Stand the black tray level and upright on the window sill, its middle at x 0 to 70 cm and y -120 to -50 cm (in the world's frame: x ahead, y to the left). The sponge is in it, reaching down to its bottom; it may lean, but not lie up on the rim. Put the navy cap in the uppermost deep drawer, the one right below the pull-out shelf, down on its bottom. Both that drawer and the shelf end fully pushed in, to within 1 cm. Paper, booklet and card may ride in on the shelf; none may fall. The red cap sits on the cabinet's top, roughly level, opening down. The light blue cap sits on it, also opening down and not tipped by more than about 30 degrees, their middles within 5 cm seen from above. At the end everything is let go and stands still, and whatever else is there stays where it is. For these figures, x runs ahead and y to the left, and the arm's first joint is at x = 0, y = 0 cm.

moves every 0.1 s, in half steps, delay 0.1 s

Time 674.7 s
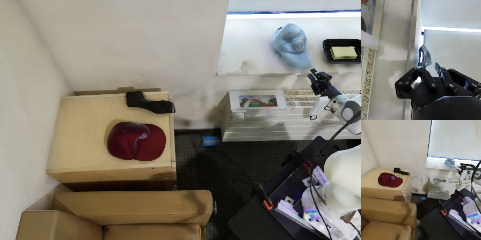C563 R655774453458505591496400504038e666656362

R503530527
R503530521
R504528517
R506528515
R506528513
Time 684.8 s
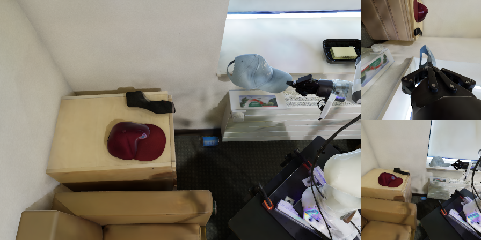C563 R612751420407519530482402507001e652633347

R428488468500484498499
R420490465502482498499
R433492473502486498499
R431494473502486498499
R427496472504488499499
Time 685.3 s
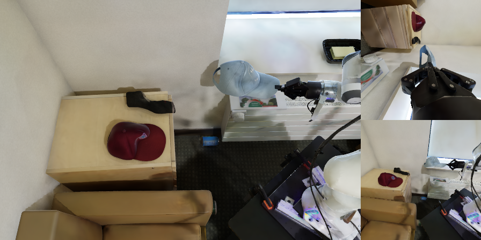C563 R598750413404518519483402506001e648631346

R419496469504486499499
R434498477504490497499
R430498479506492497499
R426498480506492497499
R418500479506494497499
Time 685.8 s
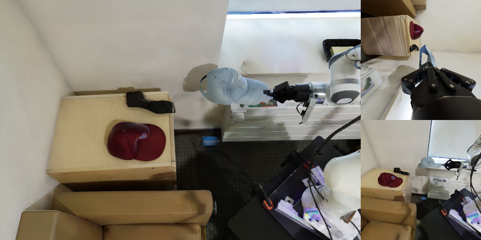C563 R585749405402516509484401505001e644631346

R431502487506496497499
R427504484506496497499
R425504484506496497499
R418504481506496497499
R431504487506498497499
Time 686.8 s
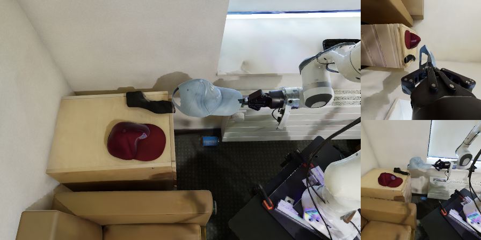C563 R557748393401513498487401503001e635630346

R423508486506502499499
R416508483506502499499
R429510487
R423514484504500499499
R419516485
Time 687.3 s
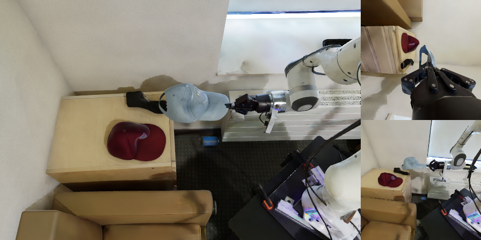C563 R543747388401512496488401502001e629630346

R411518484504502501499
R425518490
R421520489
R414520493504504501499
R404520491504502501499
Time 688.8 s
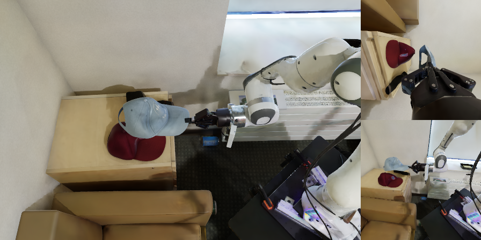C563 R503748371400506492494400502001e613636349

R413524490
R416524491502504500499e448536513
R420526491
R434526495504504501499
R443524501
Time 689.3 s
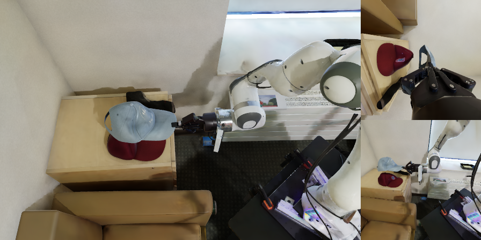C563 R490748366400504491496400503001e607640350

R453524506
R457524506
R461524505
R461522503503504496499
R461522503
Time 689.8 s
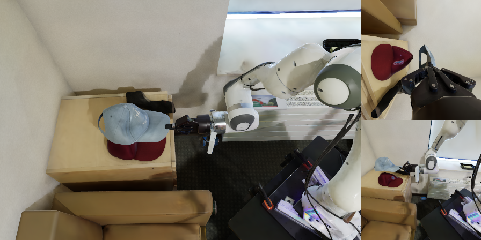C563 R485749365400503491497400503001e604642351

R461522503
R465520503
R471520504
R475522507
R479522507
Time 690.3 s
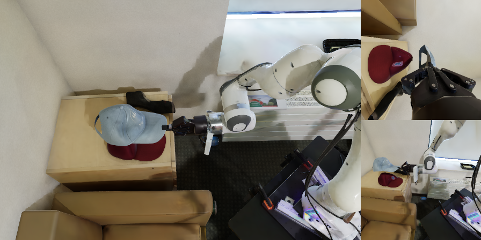C563 R482749364400503491497400503001e603643351

R481522508
R481520508
R481520508
R483518506
R487512504
R496508503
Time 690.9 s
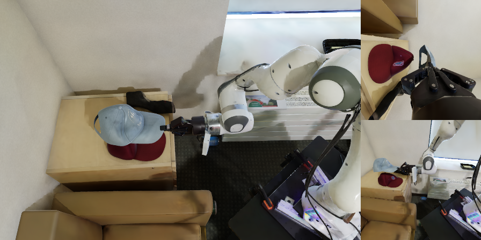C563 R480751364400504492496400502001e601644351

R501504504
R503500504
R505498505
R504498503
R504498501
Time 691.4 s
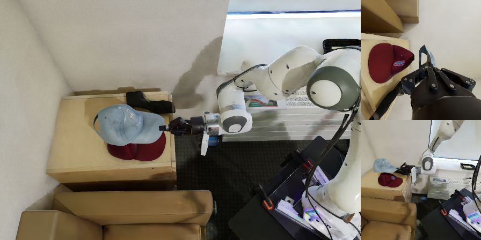C563 R479752365400504493496400502001e601645352

R502496498
R503496496
R503496496
R503496496
R503496496
R503496496
R503496496
R502496498
R502496498
R502496498
R502498498
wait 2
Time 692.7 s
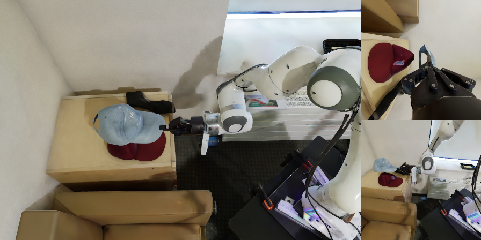C563 R479752365400505493495400501001e600646352

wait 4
R503524496495500505499
R507548495493502509499
R507574495492502511499
R504596497492502511499
R498604500497502508499
R492600503501500506499
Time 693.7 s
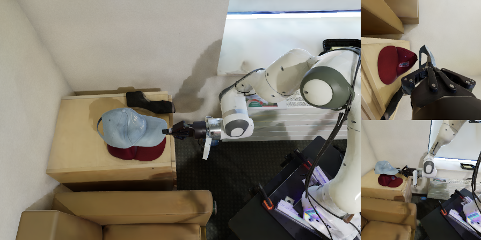C563 R482759364400502494498400506001e599650355

R485580504503500506499
R483566504503500506499
R483554504503498504499
R483548504503498504499
R485542504503498504499
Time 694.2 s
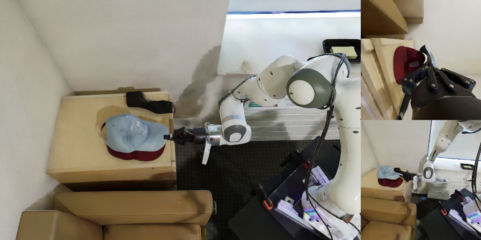C563 R482771364400501494499400507001e596661360

R488538502503500504499
R490534501503500504499
R490534501505500505499
R490534501505500505499
R492534501503498504499
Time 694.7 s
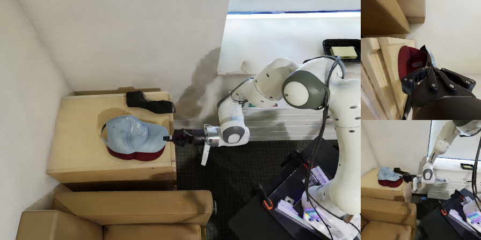C563 R482776364400500494499400507001e594665362

R492528501
R492524501
R492518501
R492516499
R492516499504500503531
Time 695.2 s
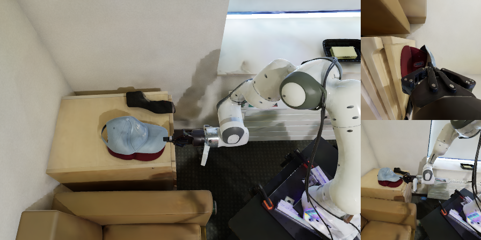C563 R481778364400500494500400507001e594667362

R492516499504500503531
R494514499504500503529
R496512499502500502519
R498508500500500502509
hold
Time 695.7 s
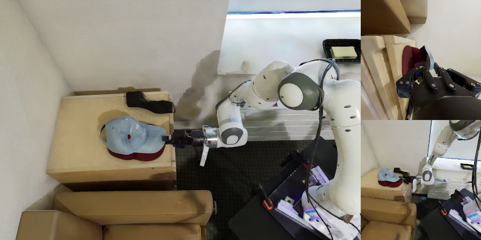C563 R481779364400499493501400505032e593670363

hold
R500496502
R502494500
R502496500
R502496500
R502496500
R502496500
R502496500
R502496500
R502498500
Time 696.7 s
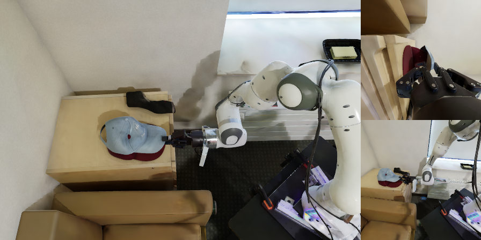C563 R480780364400498494502400506032e593671363

hold
hold
R503500496
R503500496
hold
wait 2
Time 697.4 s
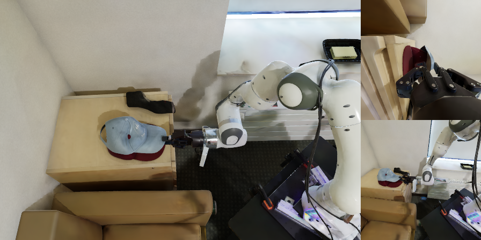C563 R480780364400498494502400506032e594671364

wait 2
R518498502
R536500503
R552500505
R562500506
R570494507502502500534
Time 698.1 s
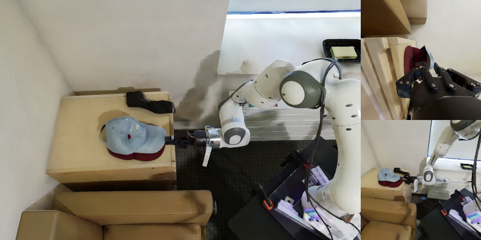C563 R484780364400499493500400506032e596669364

R570490507504500503534
R564488505504500503532
R554486505502500502521
R544486504502500502535
R534488501502500502525
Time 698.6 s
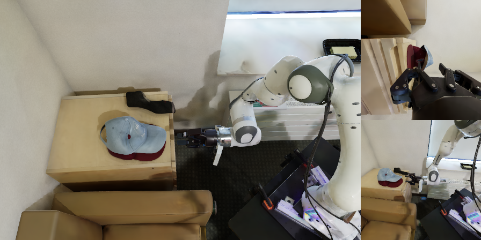C563 R496779365400500494500400506065e601666366

R528490502504500503523
R524492501504500503515
R524492503
R524492505
R524492505
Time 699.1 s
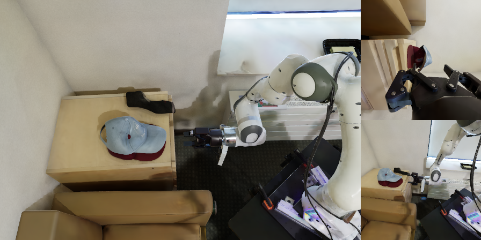C563 R500778365400500494500400506089e603664366

R517492506
R511494506
R505496505
R503496504
R503496504
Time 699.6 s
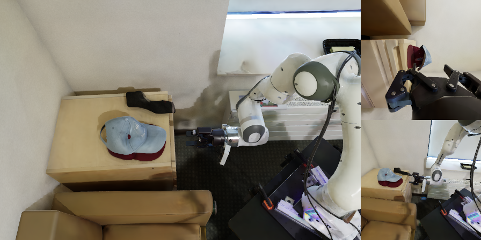C563 R502778365400500494500400506089e604663366

R503496504
R503498504
hold
hold
R497502496
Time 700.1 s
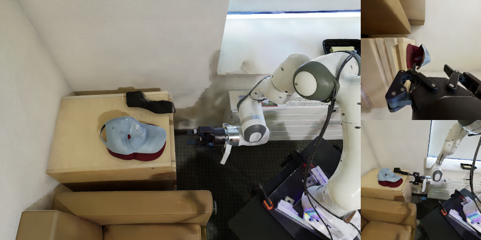C563 R503777366400498494501400505089e604663366

R495502495
R496502497
hold
hold
R499500504
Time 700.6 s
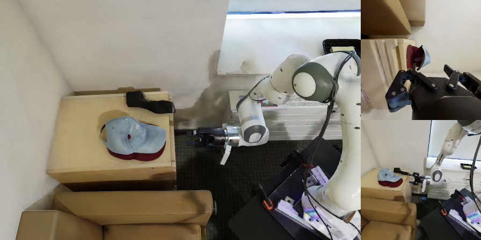C563 R503777365400499493501400505089e604663366

R499500504
hold
hold
hold
hold
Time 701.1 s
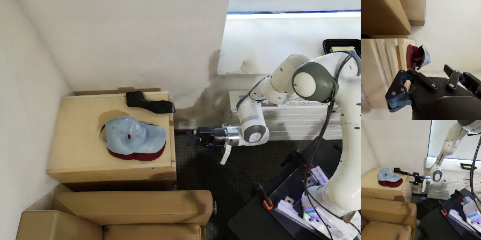C563 R503777365400499493501400505089e604663366

hold
hold
hold
hold
hold
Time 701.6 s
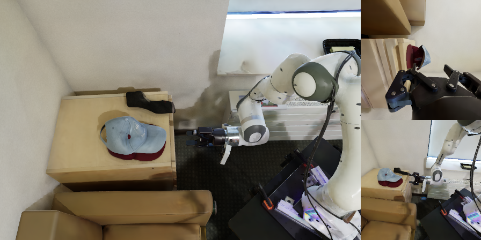C563 R503777365400499493501400505089e604663366

hold
hold
hold
hold
hold
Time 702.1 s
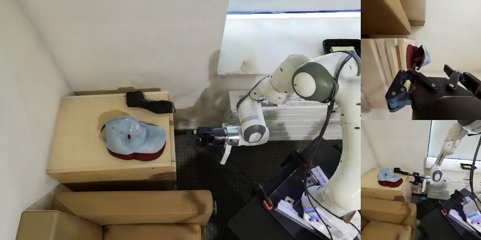C563 R503777365400499494501400505089e604663366

done
